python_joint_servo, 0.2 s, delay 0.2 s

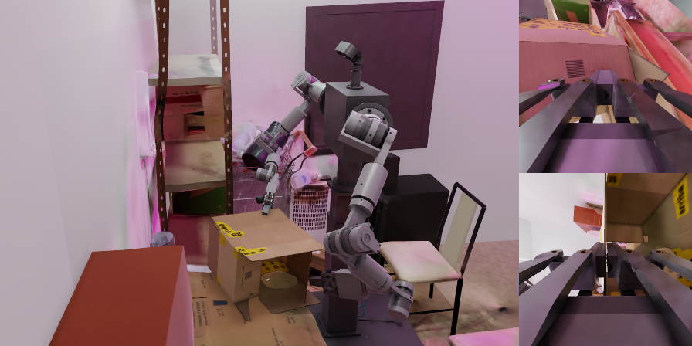R joints 130 -79 -153 -81 27 -3 98, 318 140 286, 25 97 -5, 12 -8 -99, 2. L joints 66 46 63 -88 86 105 -53, 171 398 134, 65 -68 -33, -17 29 -94, 0. Camera 514 1774 1060, -10 -93 -34, -99 11 0
right.servo_j([2.276, -1.371, -2.668, -1.421, 0.465, -0.049, 1.709])
right.gripper.move(0.002)
left.servo_j([1.146, 0.803, 1.097, -1.543, 1.498, 1.841, -0.924])
left.gripper.move(0.000)

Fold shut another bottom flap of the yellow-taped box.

right.servo_j([2.276, -1.370, -2.669, -1.420, 0.463, -0.046, 1.707])
right.gripper.move(0.000)
left.servo_j([1.075, 0.760, 1.110, -1.609, 1.517, 1.797, -0.920])
